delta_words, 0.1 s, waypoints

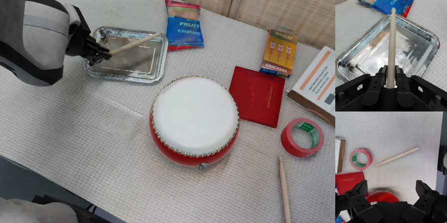R 308 471 116, 0 100 2, -43 2 -90, 85. L -191 714 511, 55 79 27, 46 -2 -89, 15. Camera 783, 0 91 41, 100 0 0

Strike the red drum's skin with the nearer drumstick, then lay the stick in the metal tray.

L left 5 down 10 away 3 tipaway 1 cw 1 tipleft 1 close 15
